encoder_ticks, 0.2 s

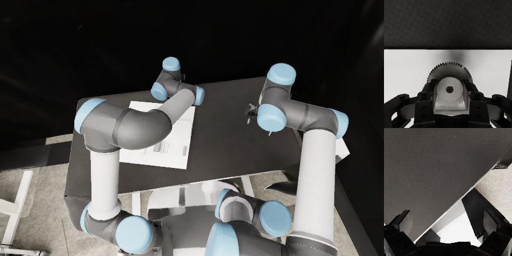R joints -205 -117 116 -89 -91 18, 323 -254 306, -2 0 -100, -68 -73 1, 85. L joints -206 -57 88 -121 -90 -14, 654 73 73, -1 1 -100, -22 -97 0, 31. Camera -118 43 1085, 51 -3 -86, -10 -99 -2
-281,713,3373,1040,1017,2253,85,-301,1402,3051,673,1024,1893,31

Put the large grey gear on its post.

-281,713,3373,1040,1017,2253,85,-300,1395,3048,678,1024,1895,0
